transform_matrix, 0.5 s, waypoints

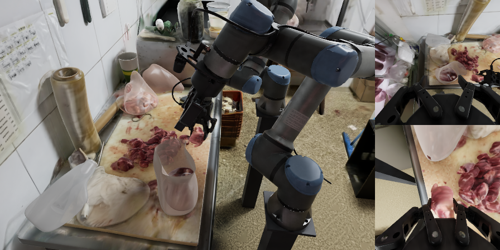R 360 63 104, 6 27 -96, 97 -23 -1, 56. L 375 386 442, 49 0 -87, -2 -100 -2, 88. Camera 275 928 861, 12 -77 -62, -99 -15 0
right matrix: 0.223 0.973 0.056 0.360 0.936 -0.230 0.267 0.063 0.273 -0.007 -0.962 0.104; gripper: 0.056
left matrix: 0.872 -0.021 0.489 0.375 -0.026 -1.000 0.004 0.386 0.489 -0.017 -0.872 0.442; gripper: 0.088

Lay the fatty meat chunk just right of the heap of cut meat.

right matrix: 0.776 0.594 0.213 0.454 0.577 -0.804 0.143 -0.014 0.256 0.012 -0.967 0.098; gripper: 0.016
